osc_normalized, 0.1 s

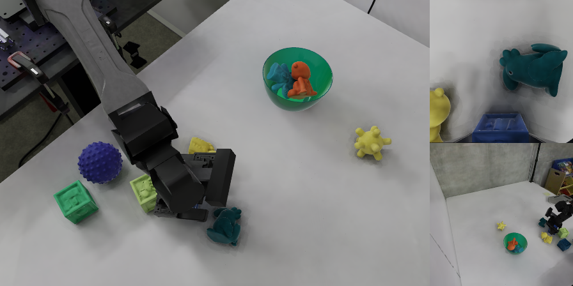R 547 -105 18, 33 22 -92, 50 -87 -3, 74. Camera 752 -237 701, -31 34 -89, 75 66 0

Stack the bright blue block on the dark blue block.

[-0.001, -0.002, -0.003, 0.000, 0.000, 0.000, -1.00]
